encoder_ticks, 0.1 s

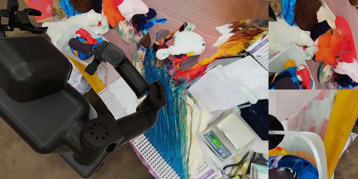R joints -54 -17 82 -99 49 -16 70, 329 130 107, 13 33 -93, -12 94 32, 3. L joints 38 10 58 -140 6 42 -69, 260 444 231, 75 -29 -60, -38 -93 -2, 94. Camera 98 -312 1116, 19 16 -97, 64 -76 0
1430,1854,2980,920,2607,1868,2843,3,2481,2166,2710,453,2116,2522,1264,94

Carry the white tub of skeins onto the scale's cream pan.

1437,1765,2952,801,2581,1884,2884,0,2481,2166,2710,453,2116,2522,1264,94
